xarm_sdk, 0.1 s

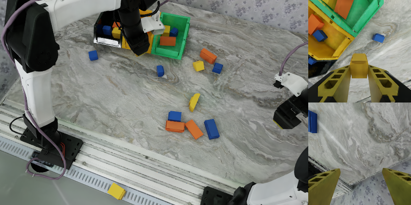R 296 -374 129, 0 0 -100, 82 -58 0, 92. L 379 143 119, 12 -3 -99, -66 -75 -5, 31. Camera -73 -84 704, 41 15 -90, 34 -94 0
right.set_servo_cartesian([296.4, -373.6, 128.8, -179.9, 0.3, 54.8])
right.set_gripper_position(840)
left.set_servo_cartesian([378.6, 142.6, 119.0, -176.9, -6.4, -42.0])
left.set_gripper_position(282)

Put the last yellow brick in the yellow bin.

right.set_servo_cartesian([296.6, -373.5, 128.6, -179.9, 0.2, 54.8])
right.set_gripper_position(850)
left.set_servo_cartesian([469.9, 164.0, 126.2, -166.9, -7.8, -69.6])
left.set_gripper_position(172)
